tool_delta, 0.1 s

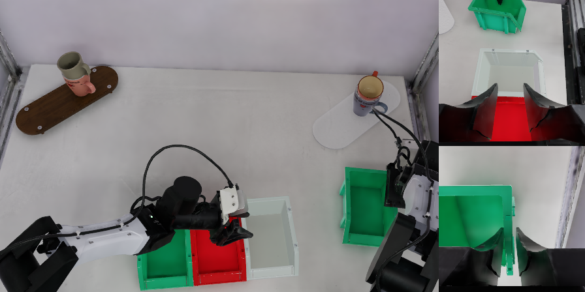R 419 1136 519, 4 90 43, 99 0 -11, 19. L 58 1062 431, 94 33 12, 13 -1 -99, 41. Camera 1196, 0 86 51, 100 0 0

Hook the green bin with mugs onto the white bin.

R500498501500500500481 L500500500500500500501
